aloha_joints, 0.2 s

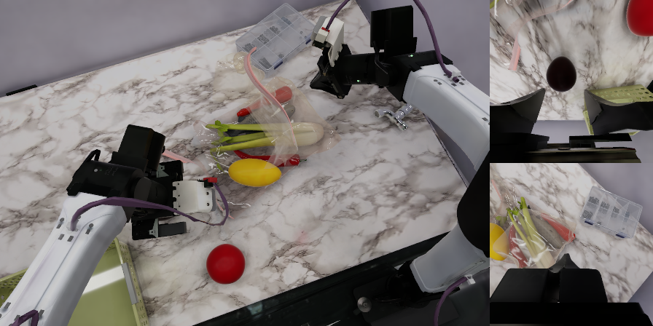R joints -9 107 79 -21 -40 -40, 471 -286 134, 59 56 -58, 70 -71 4, 0. L joints -31 109 86 -61 7 73, 332 131 95, 5 -15 -99, -97 23 -8, 88. Camera 143 -10 743, 31 -10 -95, -33 -94 -1
[-0.535, 1.895, 1.509, -1.061, 0.118, 1.267, 0.99, -0.155, 1.863, 1.379, -0.373, -0.692, -0.694, 0.00]

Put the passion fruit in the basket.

[-0.537, 1.947, 1.467, -0.963, 0.117, 1.262, 1.00, -0.146, 1.866, 1.372, -0.398, -0.707, -0.677, 0.00]
